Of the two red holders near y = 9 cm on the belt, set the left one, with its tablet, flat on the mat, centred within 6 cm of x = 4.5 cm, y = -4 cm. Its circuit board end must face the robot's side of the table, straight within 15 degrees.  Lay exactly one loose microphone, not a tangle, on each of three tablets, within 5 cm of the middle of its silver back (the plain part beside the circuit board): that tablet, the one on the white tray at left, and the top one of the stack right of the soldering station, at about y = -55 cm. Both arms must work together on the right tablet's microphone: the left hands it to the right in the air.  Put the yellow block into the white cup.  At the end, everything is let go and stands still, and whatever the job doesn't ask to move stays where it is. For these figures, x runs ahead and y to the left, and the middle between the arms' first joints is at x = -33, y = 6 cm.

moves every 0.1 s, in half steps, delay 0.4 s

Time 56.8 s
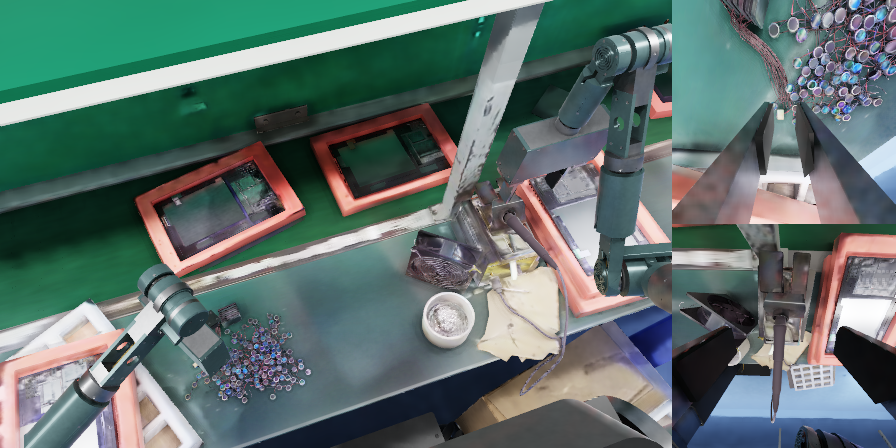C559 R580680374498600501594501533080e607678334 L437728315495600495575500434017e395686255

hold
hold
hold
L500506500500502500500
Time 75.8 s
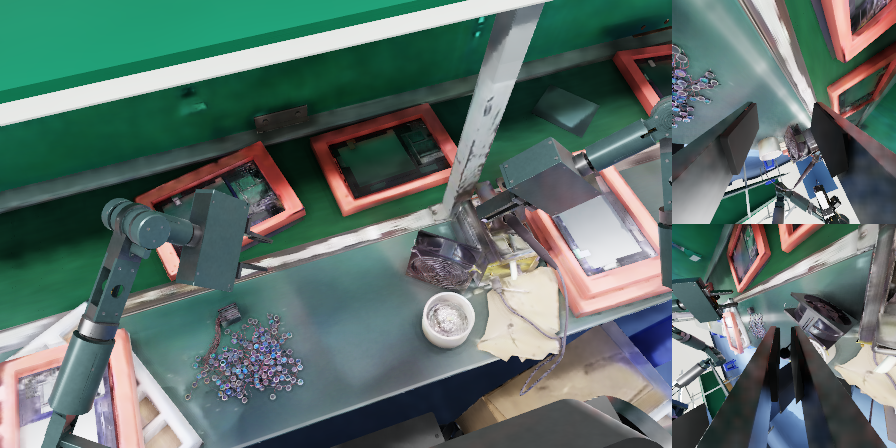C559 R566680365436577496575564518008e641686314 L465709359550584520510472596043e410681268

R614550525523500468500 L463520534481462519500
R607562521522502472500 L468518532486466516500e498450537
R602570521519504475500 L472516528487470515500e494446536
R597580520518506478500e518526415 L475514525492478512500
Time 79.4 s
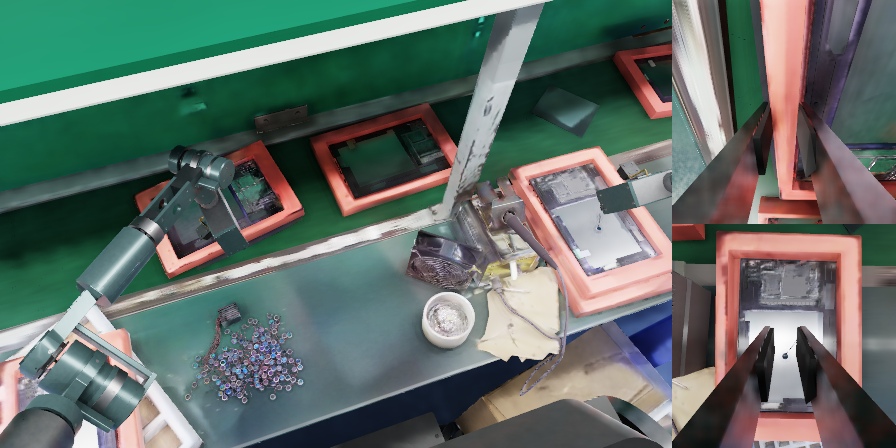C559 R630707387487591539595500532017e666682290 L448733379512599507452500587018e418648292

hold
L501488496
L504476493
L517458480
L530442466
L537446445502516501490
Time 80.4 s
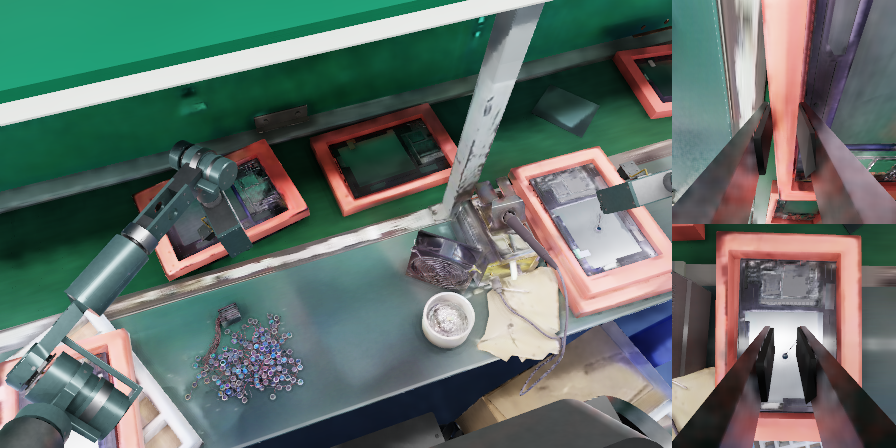C559 R630707387487591539595500532017e666682290 L454722371511599506455500589018e411654289

L504490463500532500490e494522485
L506492468501532498490
L503494473500530500490
L501496473500530500490
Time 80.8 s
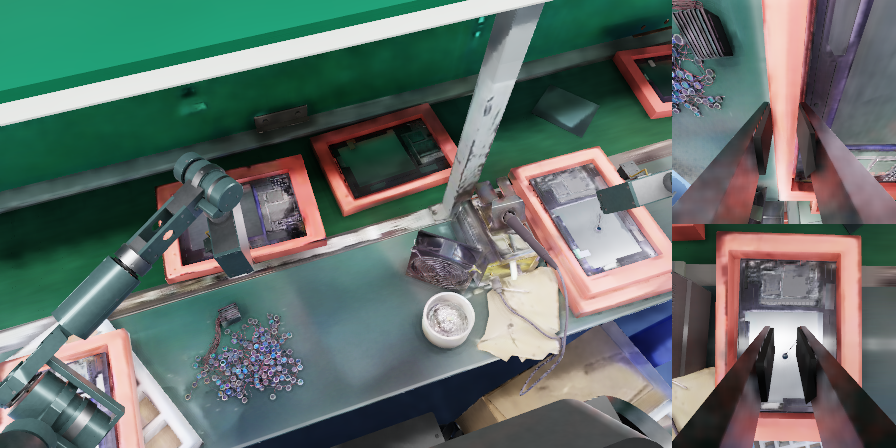C559 R630707387487591539595500532017e666682290 L457717359511599502479500598018e406659285

L502496475500532500490
L502496475500534500490e504512493
L503496473500538500490e507516492
L506498477500538500490
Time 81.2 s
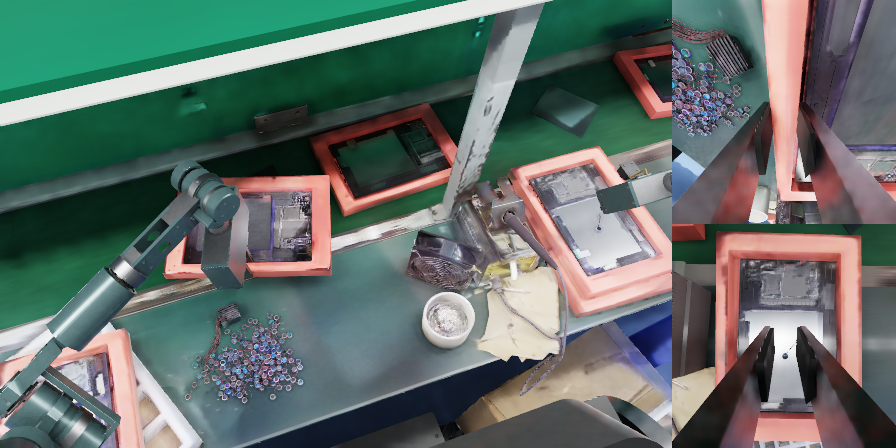C559 R630707387487591539595500532017e666682290 L459716352513599499503501600018e404662283

L504498480500538500490
L506498483500540500490
L506500483500542500490e513506500
L509502484500546500490e520510498
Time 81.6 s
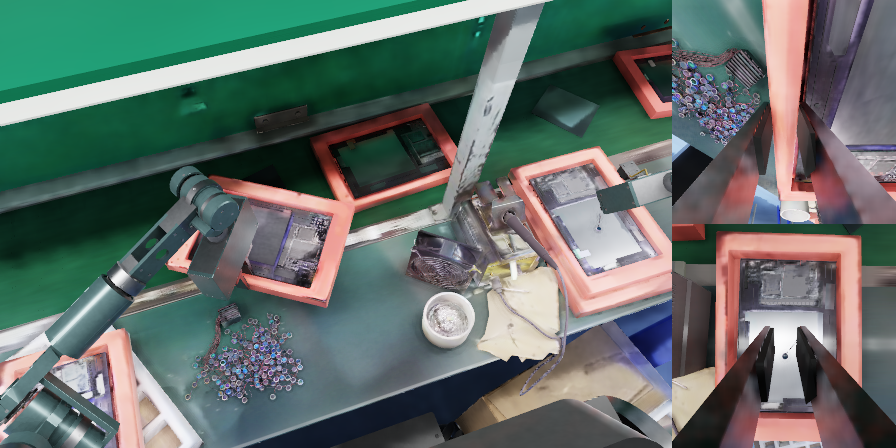C559 R630707387487591539595500532017e666682290 L459715346512599495532501595018e404663282

L518504485501548498490
L516502489500540500490
L513504492499532502490
L522506491500536500490e529508501
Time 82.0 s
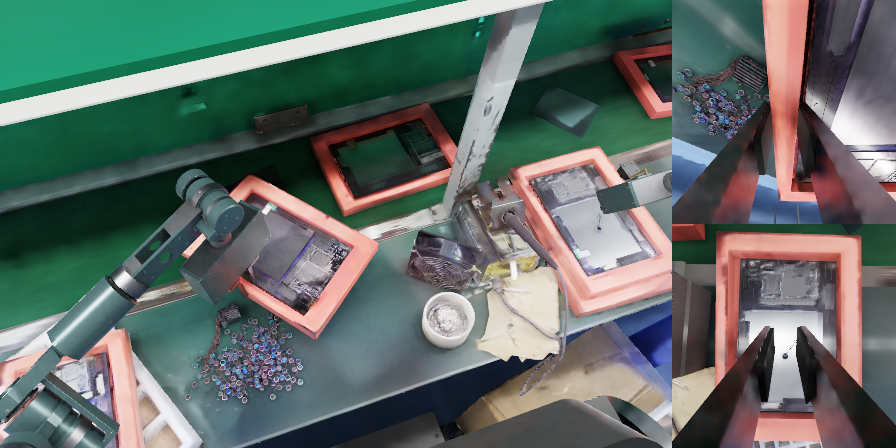C559 R630707387487591539595500532017e666682290 L460715342509599491562501579018e404663283

L529510489500544500490e536512499
L532512487499534497490
L527508490500522500490
L536516480500522500490
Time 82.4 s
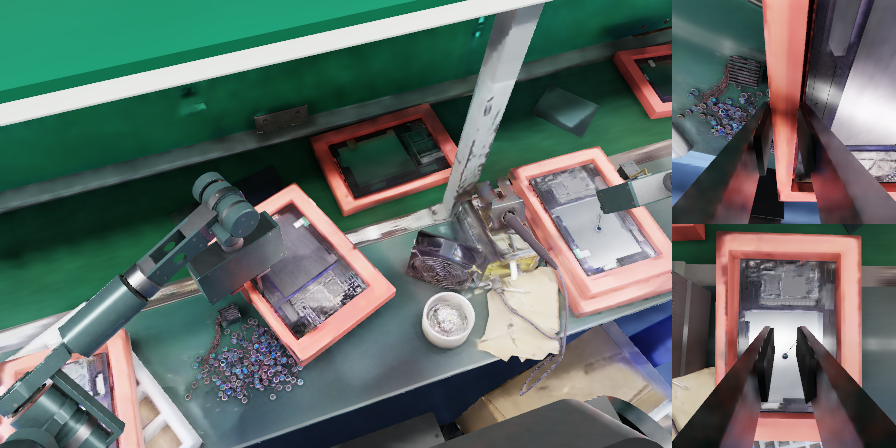C559 R630707387487591539595500532017e666682290 L463716340506599489582502557018e408662284

L550524470500524500490e542526489
L559538463500512500490e550542477
L568550453
L547548467
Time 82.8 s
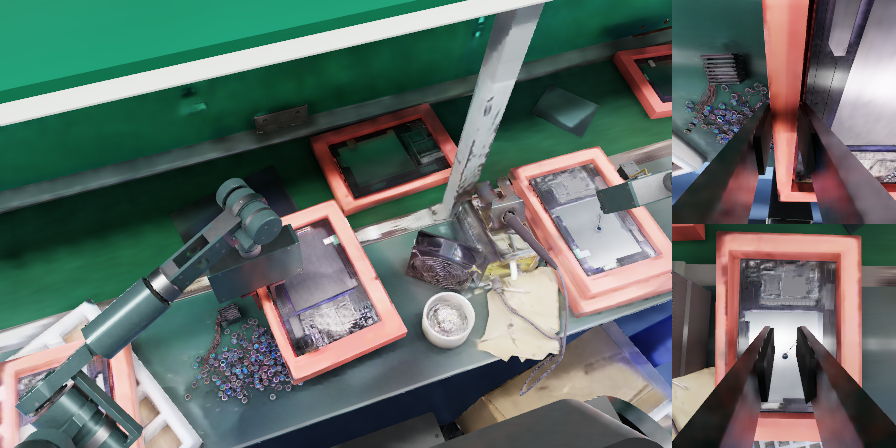C559 R630707387487591539595500532017e666682290 L470719337503599487593502537018e414665283

L526542485
L510528495e525522483
L503516497e523520482
L505508497498500499517
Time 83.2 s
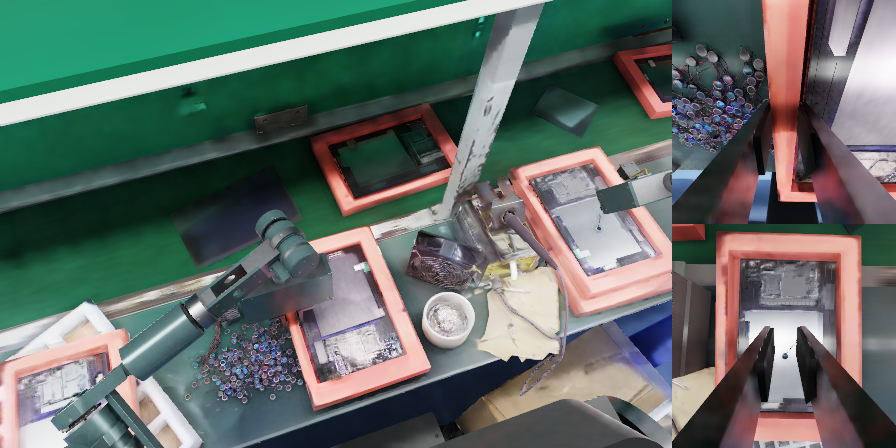C559 R630707387487591539595500532017e666682290 L482728329503599487595501531018e421671279

L502502501500500500517
L500500500500500500508
hold
hold
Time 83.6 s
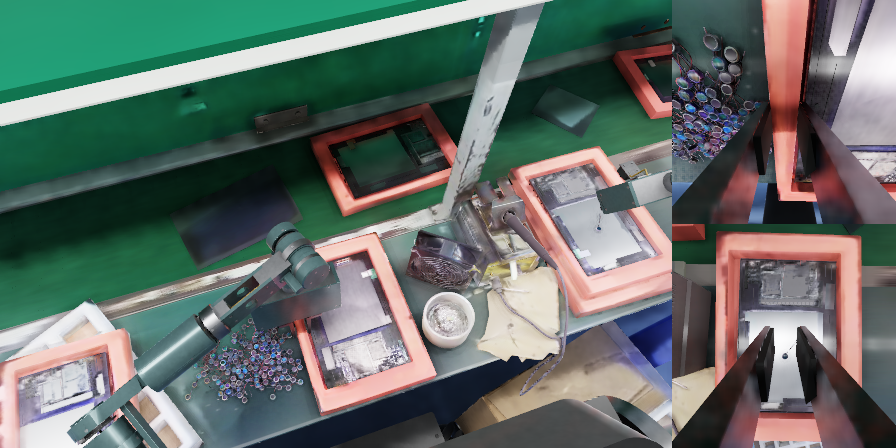C559 R630707387487591539595500532017e666682290 L484732330503599487595501531027e425674277

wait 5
L500486500
L500472500
L491468476503504499488
L482468454506508500488
L467486422512520502500e463556441
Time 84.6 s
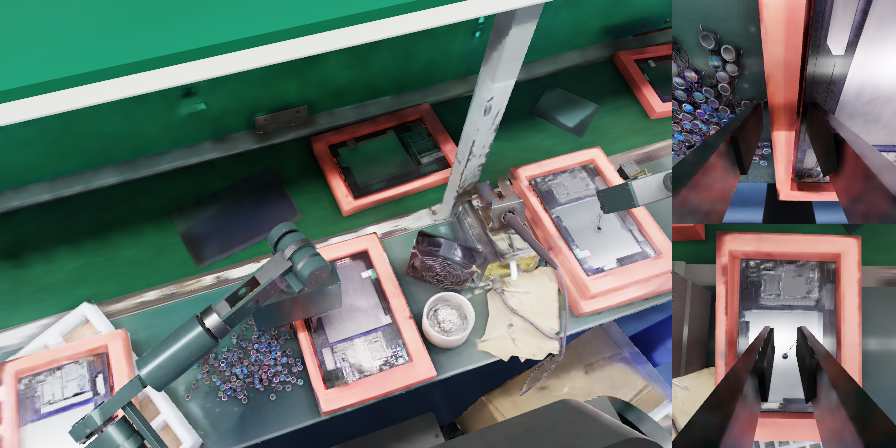C559 R630707387487591539595500532017e666682290 L484732329503599487595501531035e424675277

L456500397516532503500e454572417
L460518392512530502500
L462528399512524502500
L474536432506512502500e485550419
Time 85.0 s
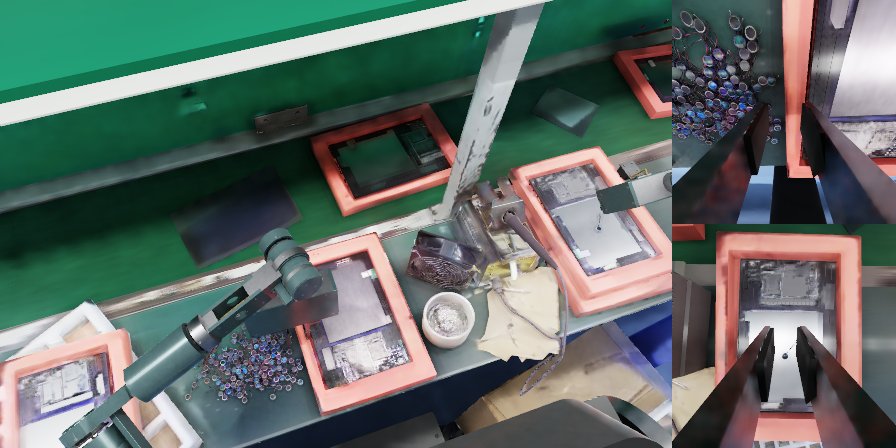C559 R630707387487591539595500532017e666682290 L480724320502600493597500523025e419679271

L487542462e508538437
L496528482
L502516494
L500508500e520512479
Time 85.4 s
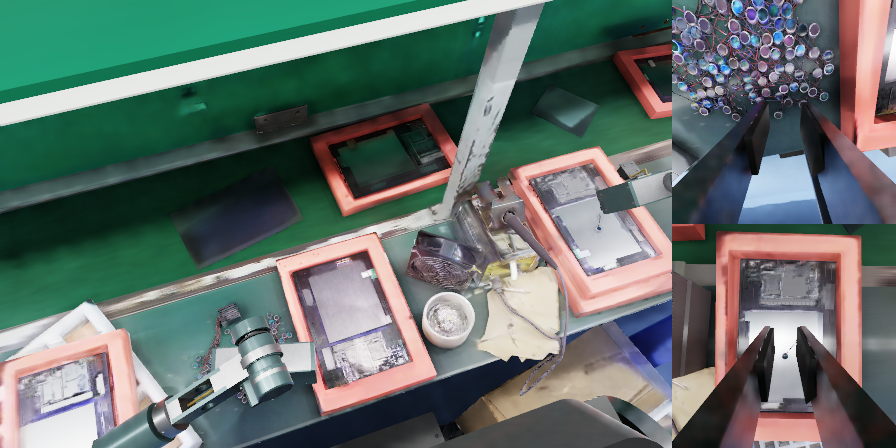C559 R630707387487591539595500532017e666682290 L472730300499600501600501506025e411691256

Le521512482
L503500497
hold
hold
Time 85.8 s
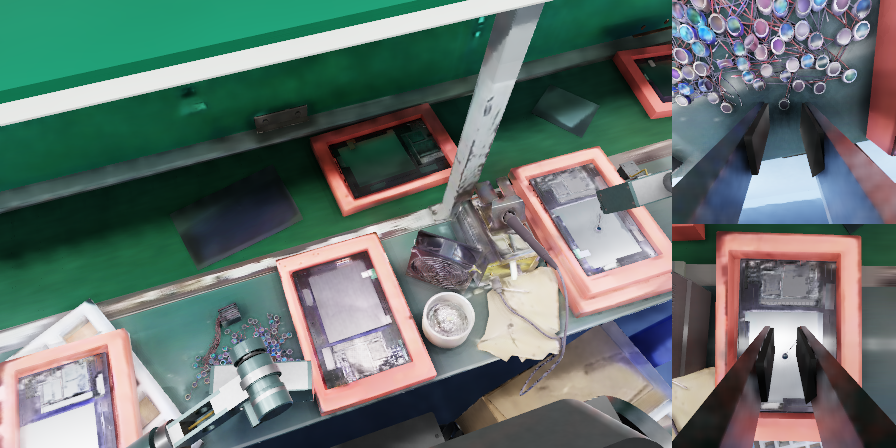C559 R630707387487591539595500532017e666682290 L471733299499600501600501506025e412695249

hold
hold
L499504497
L496508492
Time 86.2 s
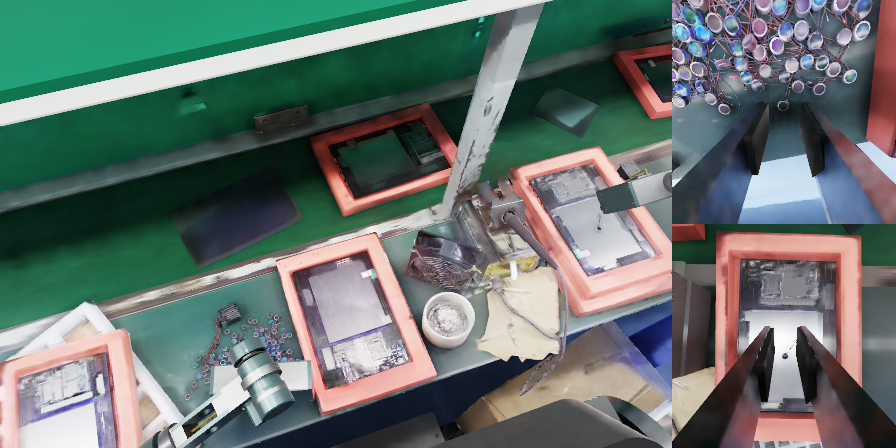C559 R630707387487591539595500532017e666682290 L472733298500600500600500506025e414696247

L497508495e525516468
L499508497e537518464
L504508501
L501506511
L499504508e523506487
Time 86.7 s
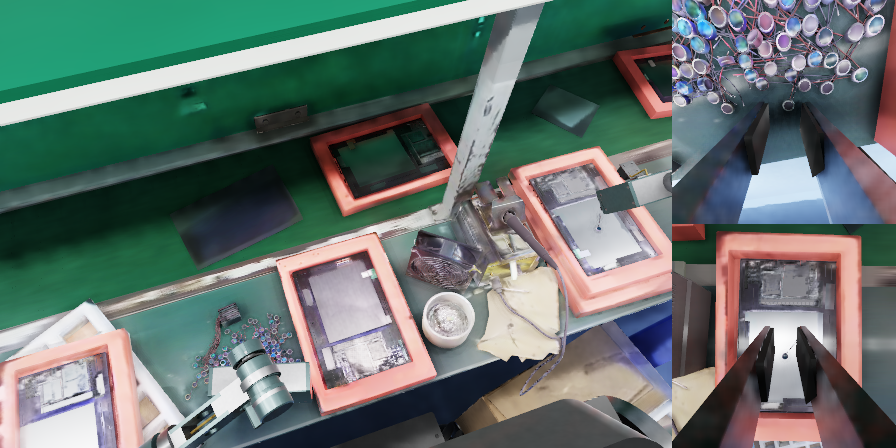C559 R630707387487591539595500532017e666682290 L471735298499600501600501505025e415697246

L499504502e528510480
L503504497500500500482
L503502499500500500482
L503500499
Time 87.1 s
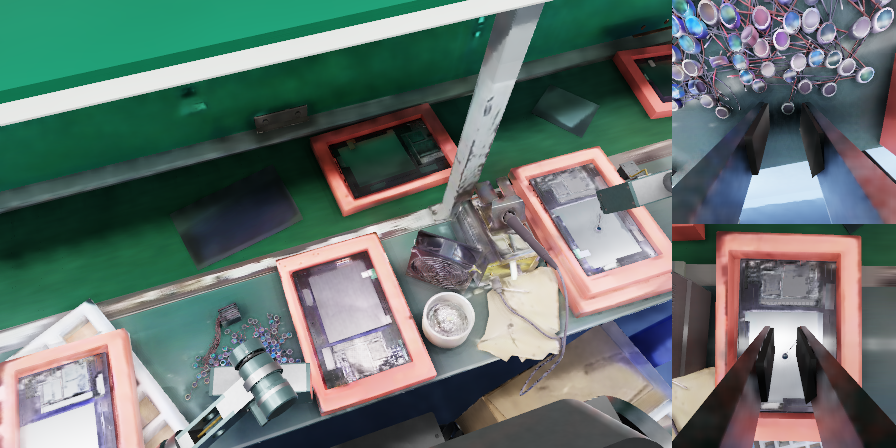C559 R630707387487591539595500532017e666682290 L471736300499600501600501506025e419699242

hold
hold
hold
hold
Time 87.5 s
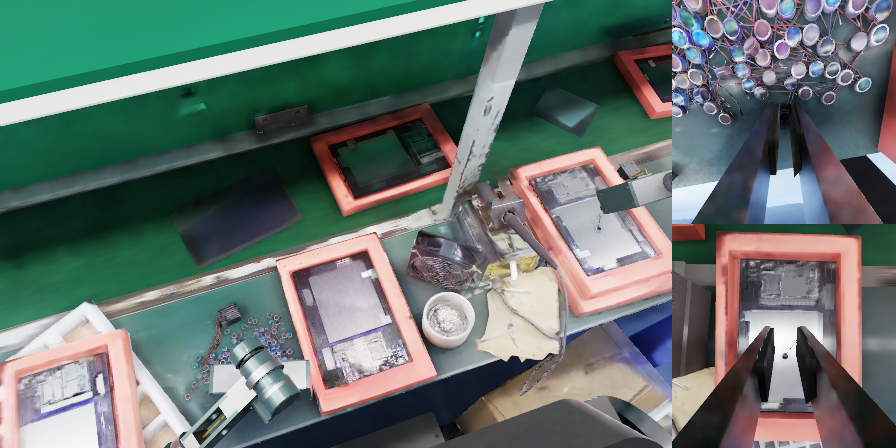C559 R630707387487591539595500532017e666682290 L471736300499600501600501506008e422699241

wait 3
L500486500
L500472500
L511454516
L525440532501500496500e546484539
L550450565503500491500e553476549
L569466590505500485500
L575478599506500483500
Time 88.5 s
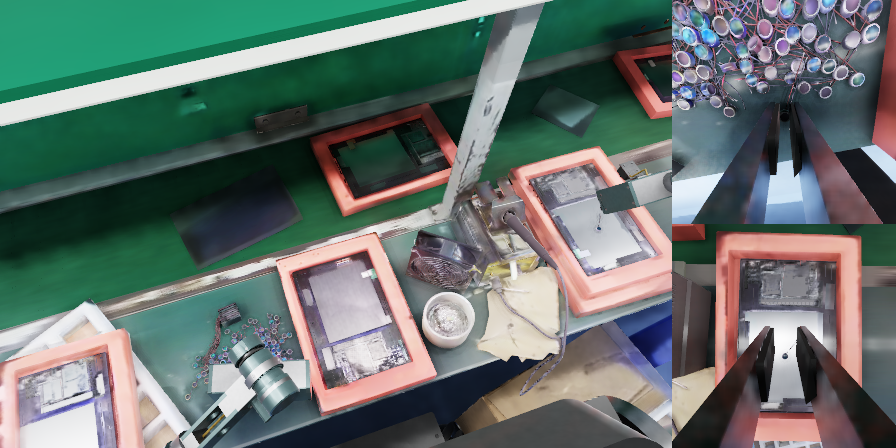C559 R630707387487591539595500532017e666682290 L472731300499600500600501506008e425698244

L576490601506500481500
L576502601506500481500e508454566
L574510601506500483500e497446573
L557522589505500491500
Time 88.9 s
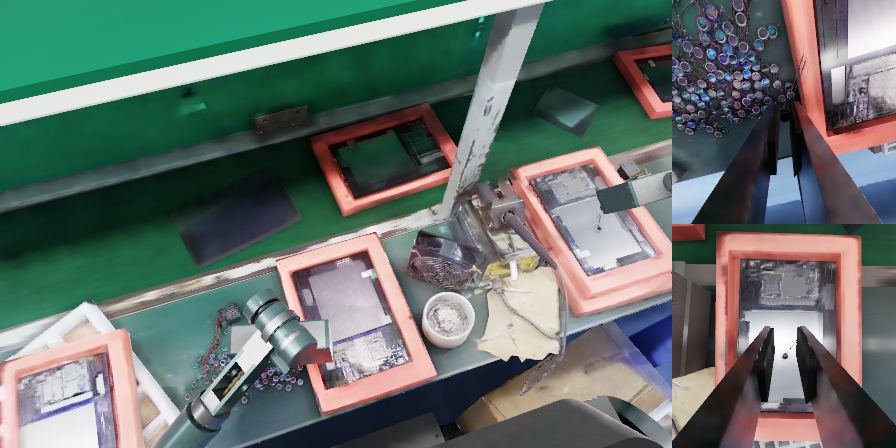C559 R630707387487591539595500532017e666682290 L485723317509600503599491505008e433691255

L551530574503500497500
L530530544e488454549
L507524523
L503514509500500500510
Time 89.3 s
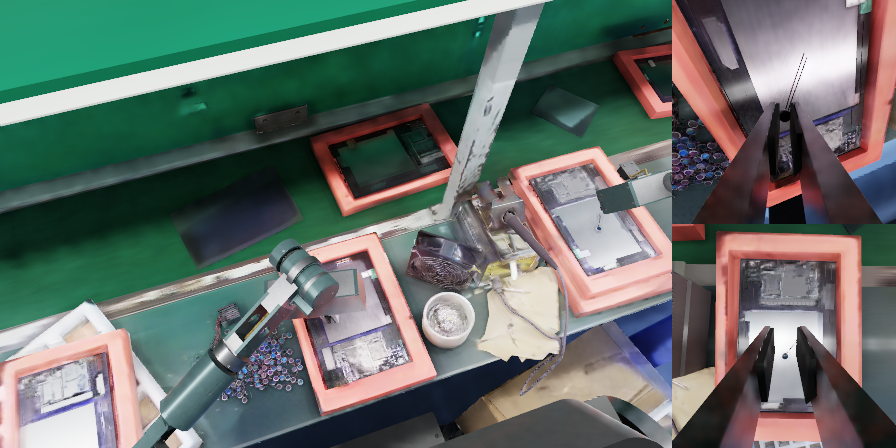C559 R630707387487591539595500532017e666682290 L502726338522597507597478505008e436682268

L499502502500500500510
hold
hold
hold
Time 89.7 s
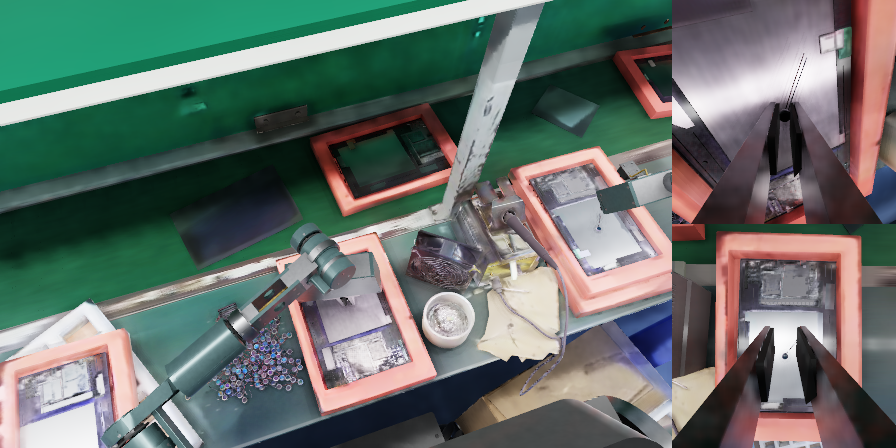C559 R630707387487591539595500532017e666682290 L506731345522597508597477505014e435675275

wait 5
L500492500
L500482500
L491460497
L481442494
L475440494
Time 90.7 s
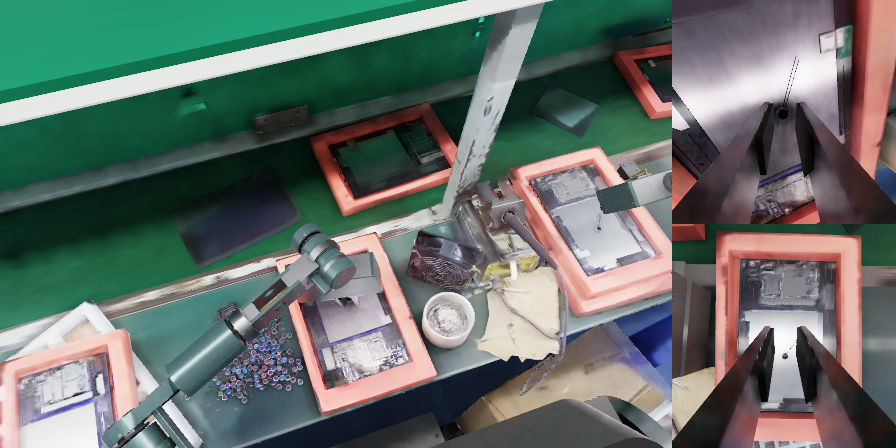C559 R630707387487591539595500532017e666682290 L506731345522597508597477505017e435675275

L469442492e466488514
L478460495e468486515
L485476501
L492488499
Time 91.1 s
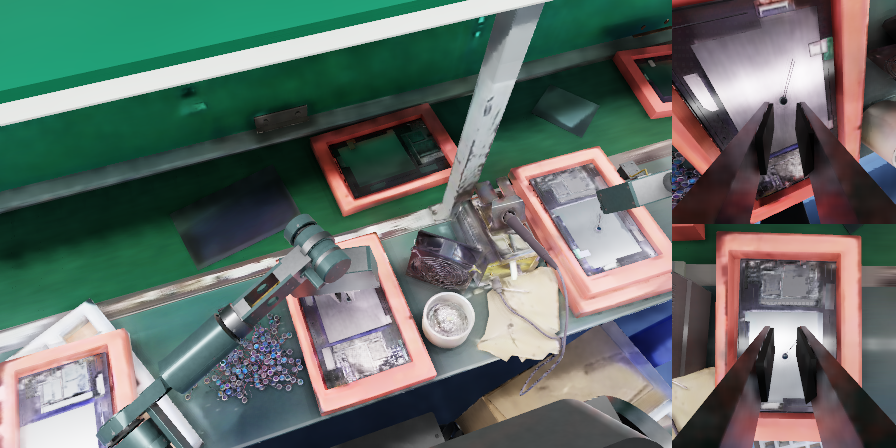C559 R630707387487591539595500532017e666682290 L503720343522597508597477504017e432674277

hold
hold
hold
hold
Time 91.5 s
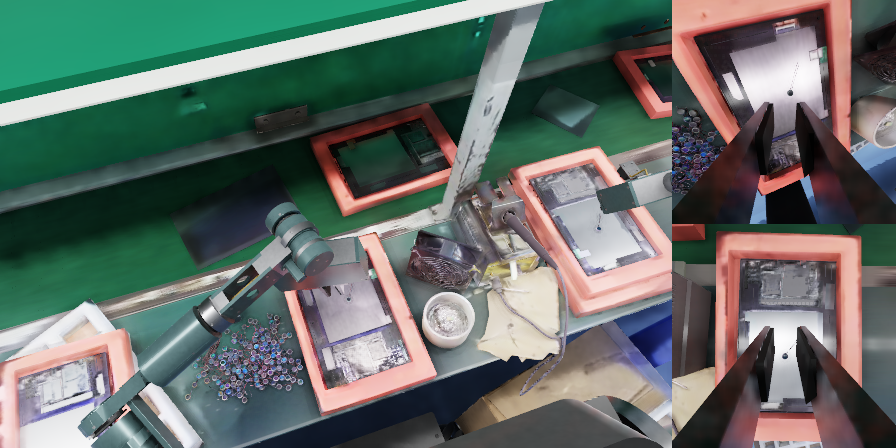C559 R630707387487591539595500532017e666682290 L499714343523597508597477504017e428672278

hold
hold
hold
hold
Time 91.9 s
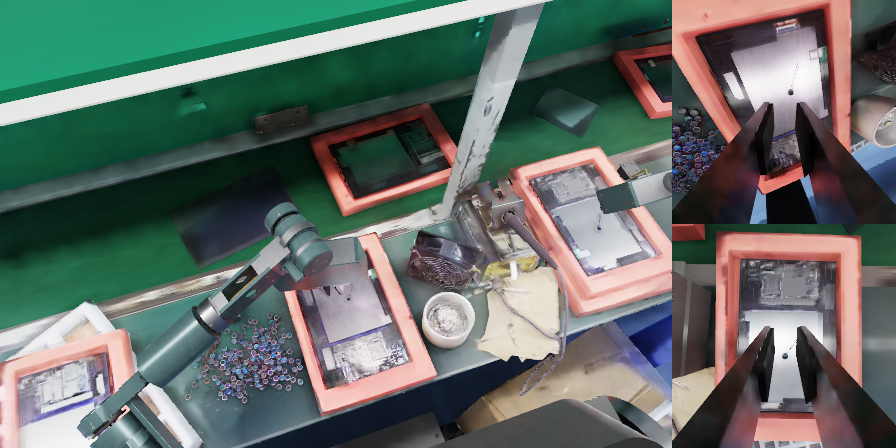C559 R630707387487591539595500532017e666682290 L499714343523597508597477504017e428672278

hold
hold
hold
hold
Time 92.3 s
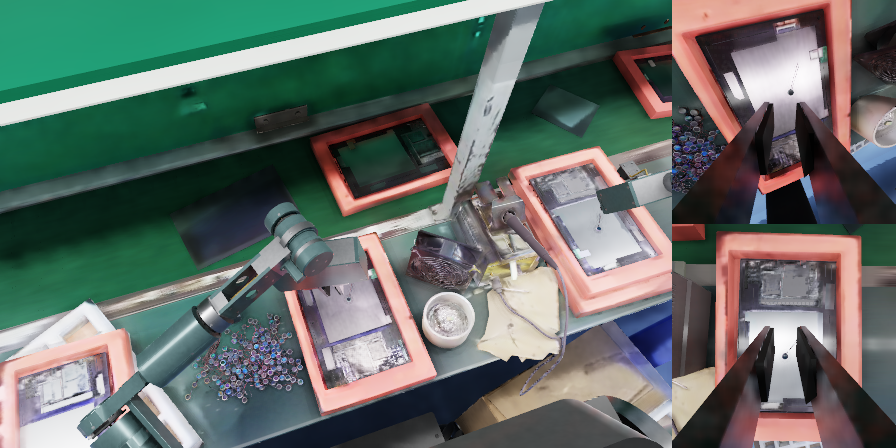C559 R630707387487591539595500532017e666682290 L499714343523597508597477505017e428672278

hold
hold
hold
hold
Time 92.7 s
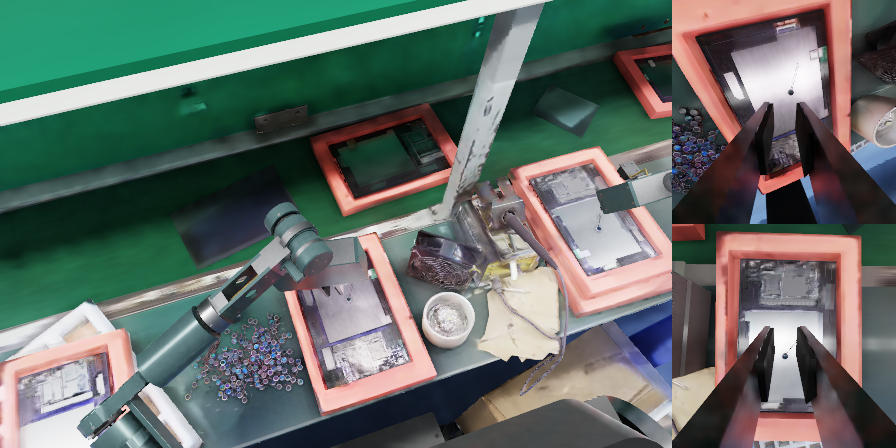C559 R630707387487591539595500532017e666682290 L499714343523597508597477505017e428672278

done
